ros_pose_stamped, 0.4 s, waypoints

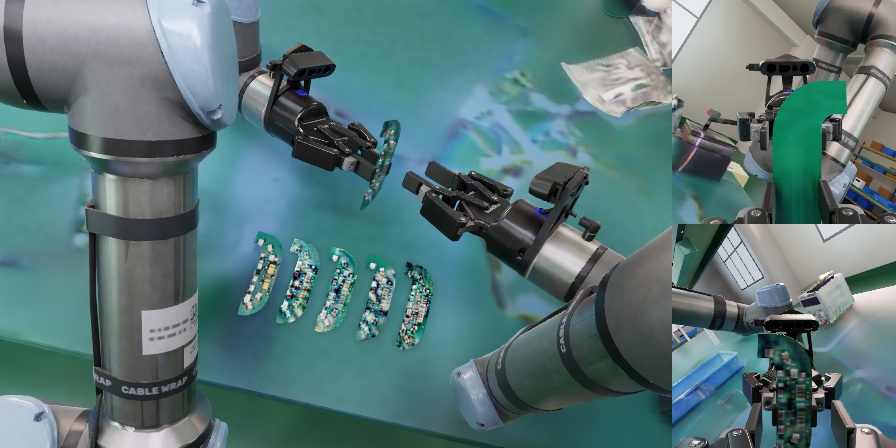R 407 -50 213, 49 86 -17, 71 -50 -50, 51. L 427 11 178, -49 -85 19, -69 52 50, 33. Camera -2 3 861, 44 5 -89, 20 -98 4
right_pose: {position: {x: 0.4074, y: -0.0498, z: 0.2134}, orientation: {x: -0.740, y: -0.199, z: -0.452, w: 0.456}}
right_gripper: {position: 0.0510}
left_pose: {position: {x: 0.4270, y: 0.0107, z: 0.1784}, orientation: {x: 0.452, y: -0.447, z: 0.192, w: 0.748}}
left_gripper: {position: 0.0326}

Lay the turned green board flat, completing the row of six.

right_pose: {position: {x: 0.4276, y: -0.0167, z: 0.2074}, orientation: {x: -0.742, y: -0.195, z: -0.452, w: 0.455}}
right_gripper: {position: 0.0500}
left_pose: {position: {x: 0.4271, y: 0.0108, z: 0.1803}, orientation: {x: 0.452, y: -0.447, z: 0.193, w: 0.747}}
left_gripper: {position: 0.0174}
